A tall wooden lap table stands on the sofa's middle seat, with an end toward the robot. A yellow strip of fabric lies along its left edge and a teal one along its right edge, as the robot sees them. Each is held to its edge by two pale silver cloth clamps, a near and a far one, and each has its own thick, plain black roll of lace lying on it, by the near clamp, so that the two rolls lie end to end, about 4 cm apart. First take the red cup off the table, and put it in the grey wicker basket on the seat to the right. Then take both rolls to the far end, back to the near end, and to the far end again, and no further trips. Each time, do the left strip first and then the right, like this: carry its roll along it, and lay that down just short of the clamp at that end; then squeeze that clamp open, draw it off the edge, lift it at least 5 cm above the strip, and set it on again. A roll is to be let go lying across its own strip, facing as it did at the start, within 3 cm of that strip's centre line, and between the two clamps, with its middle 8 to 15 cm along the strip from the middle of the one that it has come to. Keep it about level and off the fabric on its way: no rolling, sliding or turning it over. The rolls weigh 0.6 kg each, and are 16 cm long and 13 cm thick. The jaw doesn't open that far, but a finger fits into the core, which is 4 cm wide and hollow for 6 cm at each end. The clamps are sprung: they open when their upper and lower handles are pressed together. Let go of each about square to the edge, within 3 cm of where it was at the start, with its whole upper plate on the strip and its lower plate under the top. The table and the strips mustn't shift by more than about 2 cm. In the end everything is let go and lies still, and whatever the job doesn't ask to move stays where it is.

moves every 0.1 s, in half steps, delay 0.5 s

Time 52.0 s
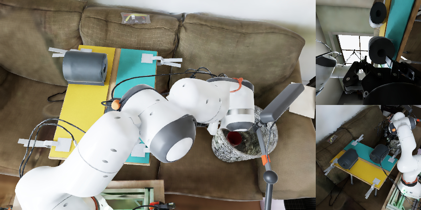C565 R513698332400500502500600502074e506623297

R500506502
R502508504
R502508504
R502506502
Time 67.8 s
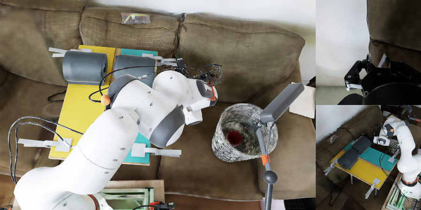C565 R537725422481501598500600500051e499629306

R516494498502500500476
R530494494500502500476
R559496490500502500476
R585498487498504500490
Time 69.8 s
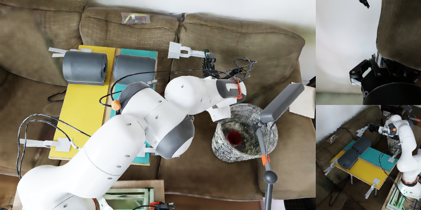C565 R569701421489498599500600502023e504627300

R476498485494494501490
R478496487494496501490
R482494488494496501490
R487494492
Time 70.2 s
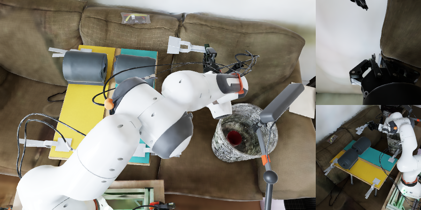C565 R567698421489498599500600502023e503622299

R493496495
hold
hold
R502504502
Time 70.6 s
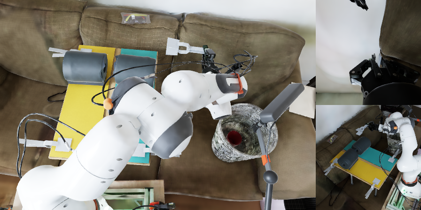C565 R565699420487500599500600500023e502620298

R502504502
R502502504
R502502504
R502502504
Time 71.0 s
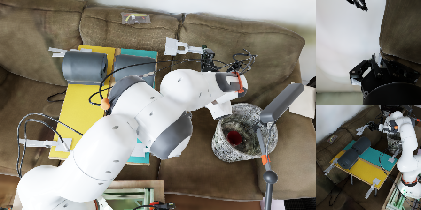C565 R564698419487502599499600498023e502618298

R502502504
R502502504
R504502501
R504502501
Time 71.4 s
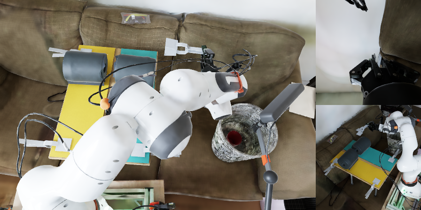C565 R564698419486502599499600498022e502618298

R504500501
R502500504
R502500504
R502500504
R502500504
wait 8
R502512500
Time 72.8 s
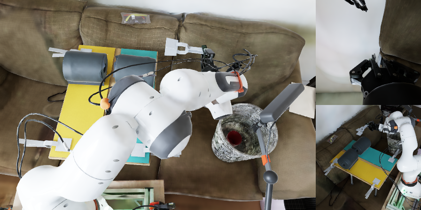C565 R564698419486502599500600498022e502619298

R504526498
R510564497
R516596496
R518616496
R520624495504500499490
R504598498506500497490
R488570502508498497490
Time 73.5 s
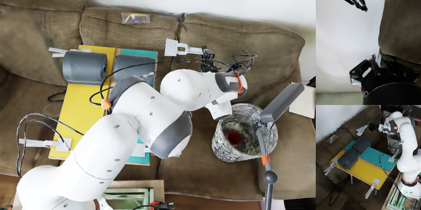C565 R564703419486503599498600497022e503623299

R461532507510498497490
R439504510512498496490
R421490510512498496490
R408486506510498497490
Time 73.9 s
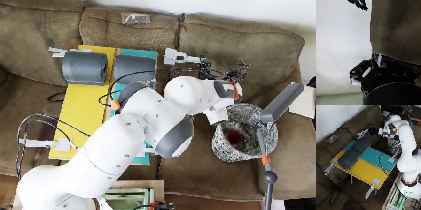C565 R565720418486506599497600494022e505631301

R403486500507498495490
R403482496507498495490
R412476491505500495490
R424474488506500497490
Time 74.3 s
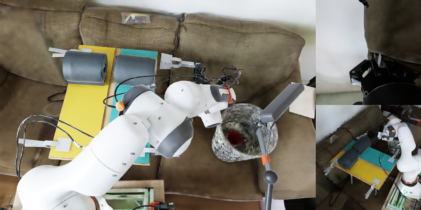C565 R558726420484504599496600496022e506636303

R439474484505500495490
R449476482503500496490
R463478482
R476478483503502496490
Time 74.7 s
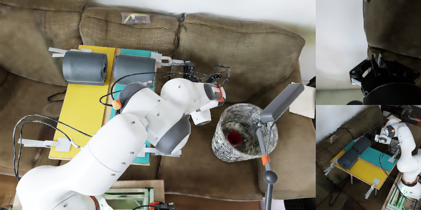C565 R545728423481502598497600498022e504635304

R484476482503504496490
R488476483503504496490
R488478483504504498490
R488478483504504498490
